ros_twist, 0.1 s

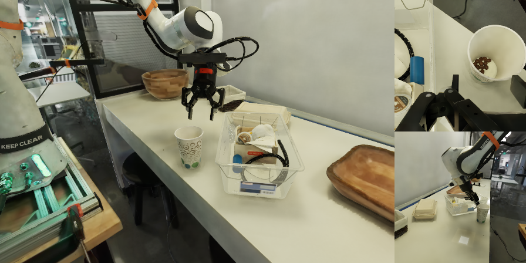R 432 -241 144, -48 -32 -82, -55 84 -1, 67. Camera 28 -699 410, 57 68 -46, 75 -66 -5

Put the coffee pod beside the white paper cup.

twist: {linear: {x: 0.096, y: -0.078, z: 0.036}, angular: {x: 0.32, y: -0.44, z: 0.08}}
gripper: {position: 0.058}
